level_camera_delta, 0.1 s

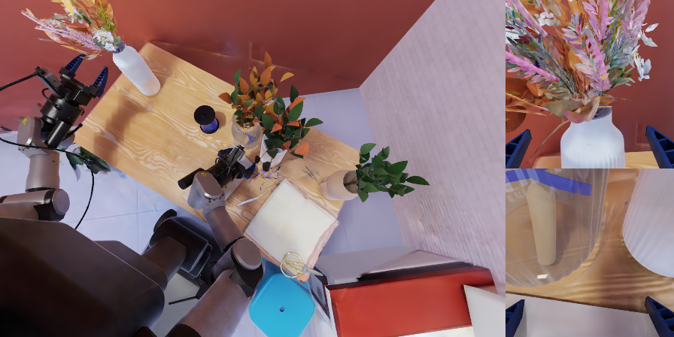R -38 838 223, 46 68 58, 78 0 -62, 101. L -542 593 487, 52 -12 85, 85 0 -52, 95. Camera 850, 0 98 20, 100 0 0

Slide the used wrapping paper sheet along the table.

R499503500500500500501 L500500500500500500501
